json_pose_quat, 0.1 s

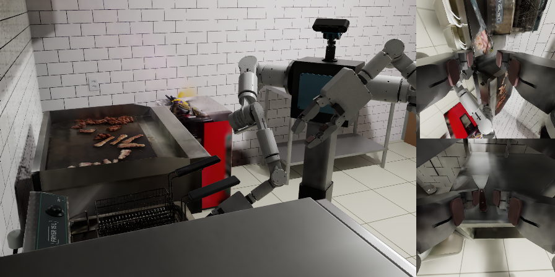R 651 -305 57, 67 -53 -52, -62 -79 0, 45. L 551 102 587, 51 -49 -70, 51 -48 71, 70. Base. Camera 1843 577 1069, -77 -53 -34, -57 82 0
{"right": {"position": [0.651, -0.305, 0.057], "rotation": [0.163, 0.823, -0.284, 0.464], "gripper": 0.045}, "left": {"position": [0.551, 0.102, 0.587], "rotation": [0.355, 0.847, 0.365, 0.150], "gripper": 0.070}, "base": [0.000, 0.000, 0.000]}

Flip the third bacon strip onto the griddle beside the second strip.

{"right": {"position": [0.618, -0.281, 0.078], "rotation": [0.158, 0.834, -0.289, 0.443], "gripper": 0.044}, "left": {"gripper": 0.072}}
